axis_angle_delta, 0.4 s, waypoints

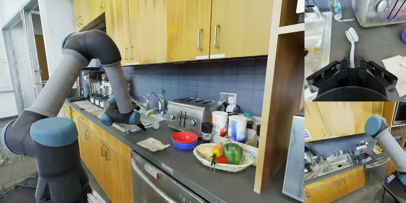R 536 317 31, 63 -13 -77, -19 -98 1, 36. Camera -55 -538 416, 61 77 -19, 78 -63 -2

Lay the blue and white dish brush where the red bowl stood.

position: -1.4 0.2 2.9; rotation: 0.48 -0.87 -0.06 0.7; gripper: 4.2
